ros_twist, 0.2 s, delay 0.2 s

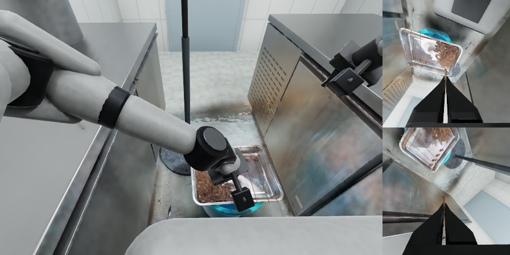R 479 -316 847, 47 15 -87, 61 66 44, 1. L 327 -38 628, 23 -6 -97, -30 95 -13, 1. Base. Camera 68 59 1094, 70 -1 -71, -1 -100 0

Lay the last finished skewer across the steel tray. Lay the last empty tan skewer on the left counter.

right_twist: {linear: {x: -0.042, y: 0.078, z: -0.012}, angular: {x: -0.01, y: -0.03, z: 0.43}}
right_gripper: {position: 0.000}
left_twist: {linear: {x: 0.049, y: 0.078, z: 0.097}, angular: {x: 0.05, y: -0.05, z: 0.04}}
left_gripper: {position: 0.000}
cmd_vel: {linear: {x: 0.000, y: 0.000}, angular: {z: 0.00}}
